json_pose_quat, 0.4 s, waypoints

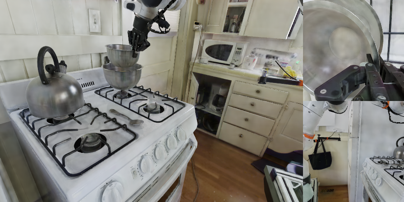R 753 -278 217, 35 -10 -93, -86 35 -37, 9. Camera 400 379 330, 33 -84 -42, -92 -38 4
{"arm": {"position": [0.753, -0.278, 0.217], "rotation": [0.119, -0.552, 0.812, -0.144], "gripper": 0.009}}

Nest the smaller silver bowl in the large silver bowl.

{"arm": {"position": [0.778, -0.295, 0.160], "rotation": [0.097, -0.544, 0.823, -0.128], "gripper": 0.000}}
